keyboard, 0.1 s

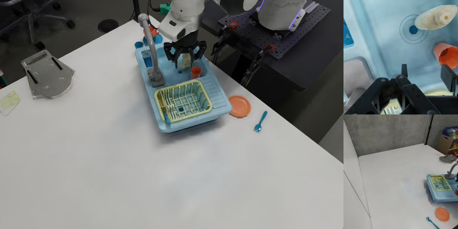R 48 521 478, 2 100 0, 100 -2 4, 52. Camera 657, 1 89 46, 100 -1 0

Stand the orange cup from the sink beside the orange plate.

> d5 f2 w1 l1 x28
